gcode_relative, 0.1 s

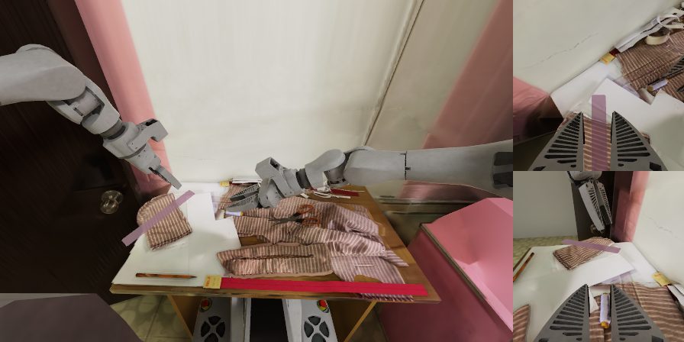R 260 108 69, 14 84 -52, 99 -16 0, 36. L 310 310 120, 32 -25 -91, -61 -79 0, 48. Base. Camera -231 26 549, 81 1 -58, 0 -100 0

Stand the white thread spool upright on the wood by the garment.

T1 G91 G1 X2.1 Y-1.2 Z-4.0 A0.0 B0.0 C0.0 S36.8
T2 G91 G1 X-1.1 Y0.3 Z-1.9 A0.1 B0.2 C0.0 S50.1
